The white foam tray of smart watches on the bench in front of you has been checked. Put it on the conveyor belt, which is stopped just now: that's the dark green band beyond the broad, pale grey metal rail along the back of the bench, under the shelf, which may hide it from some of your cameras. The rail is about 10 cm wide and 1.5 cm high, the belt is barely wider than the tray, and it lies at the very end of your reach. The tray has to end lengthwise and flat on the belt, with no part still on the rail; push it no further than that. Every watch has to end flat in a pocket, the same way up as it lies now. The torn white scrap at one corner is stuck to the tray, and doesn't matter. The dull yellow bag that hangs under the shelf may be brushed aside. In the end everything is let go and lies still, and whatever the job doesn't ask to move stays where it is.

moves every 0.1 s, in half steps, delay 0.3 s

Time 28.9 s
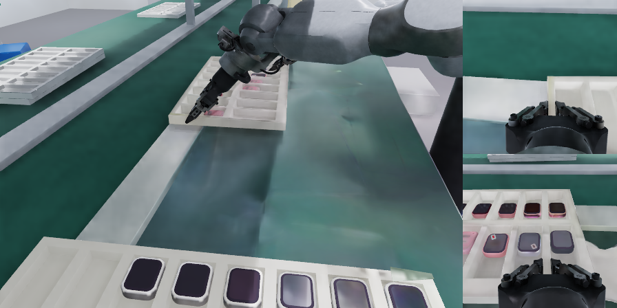C532 R530597541422561512515500599014e680546516 L469596441435576510515500599013e577526368

R461500500 L446502507
R475502497e477500509 L469504500
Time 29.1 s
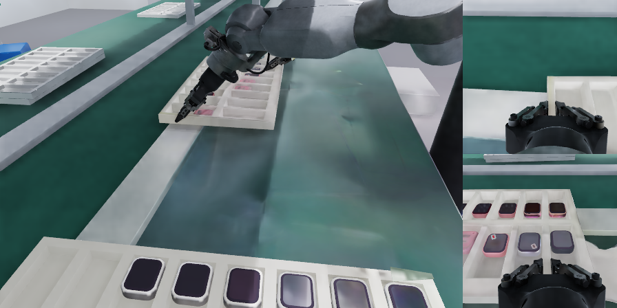C532 R525597542422561513517500599014e675548515 L462597443436576511517500599013e572523373

R479500498500502500490e482500512 L474504501500502500490
R480500500 L475504505e478474521
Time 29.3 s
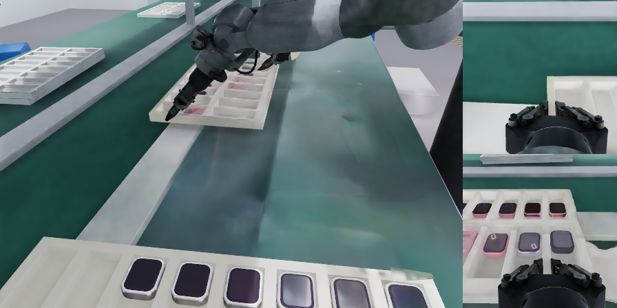C532 R521597542422561515518500598014e671549515 L456597444436576512519500598013e568519377

R480500500500502500490 L474500503e478472523
R485500499 L478498502
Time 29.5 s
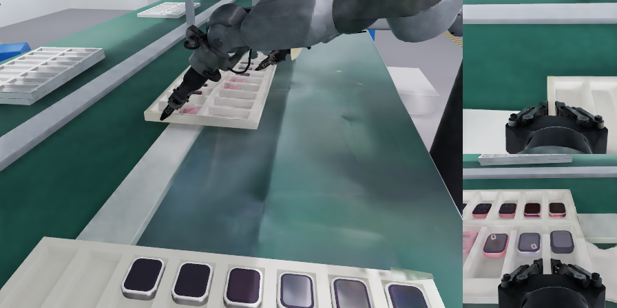C532 R519597543422561515519500598014e669549515 L453597445436576512519500598013e566517380

R489504496 L484504501
R491508498 L486506501
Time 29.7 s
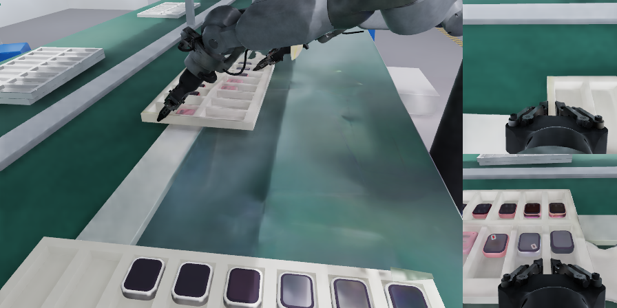C532 R517597543422561516520500598014e667549516 L451597446436576513520499598013e564515381

R493506495 L489504498498500500490
R495508495 L493504495
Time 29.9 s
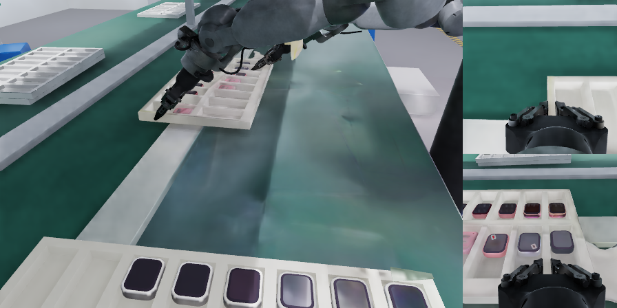C532 R516597543422561516520500598014e666549516 L449597446437576513520500598013e563513384

R497510495 L495508497e490486502
R497510495 L497510496e490486502
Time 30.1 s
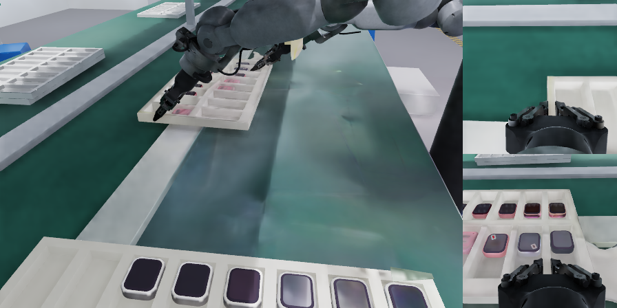C532 R516597544423561517521500598014e665549516 L449598447437576513520500598013e563513385

R497508495 L495506495
R497508495 L495506497
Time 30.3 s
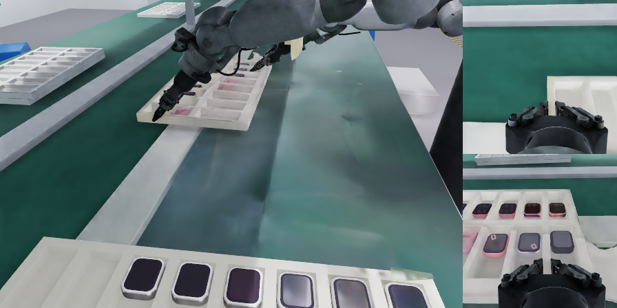C532 R515598544422561517521500598014e665549516 L448599447437576513520500598013e562512386

R499506496 L495502497
R499502496 L495500497
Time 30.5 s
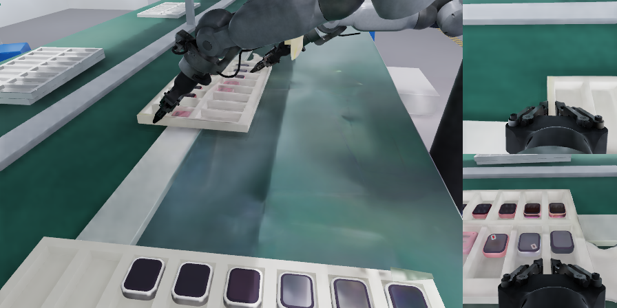C532 R515599544422561517521500598014e665549516 L448600447437576513520500598013e561511386

R499502494 L496498499
R499502494 L495498497
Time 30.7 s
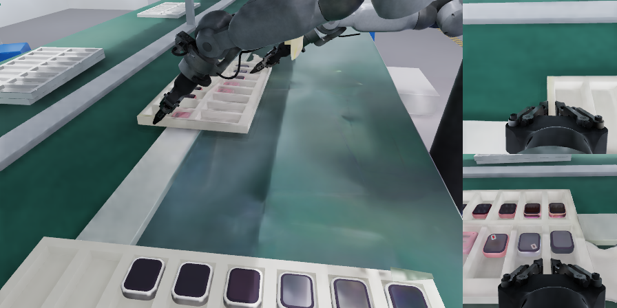C532 R515600544422561517521500598014e665549516 L448600447437576513521500598013e561511387

R499502494 L495498497
R499502496
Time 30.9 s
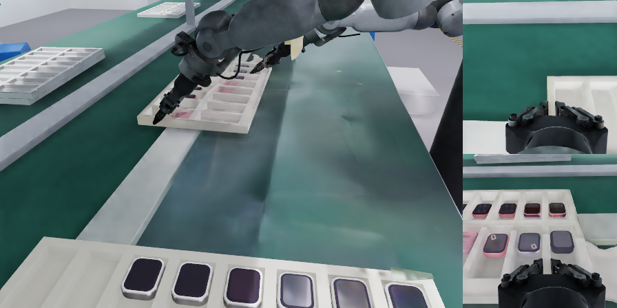C532 R515600543422561517521500598014e665549516 L448600447437576513521500598013e561511387

hold
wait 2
L500500500500500500521
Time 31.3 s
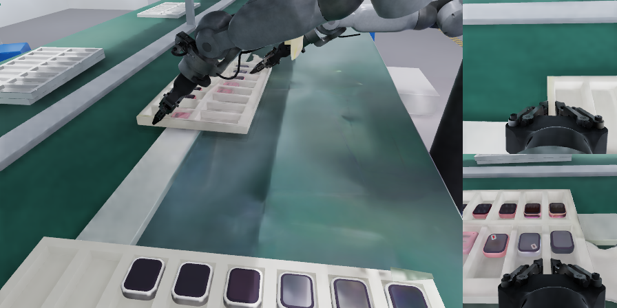C532 R515600543422561516520500598014e665549516 L448600446437576513520500598013e561511387

L500500500500500500521
L500500500500500500518
L506506501500502498506
L506506501
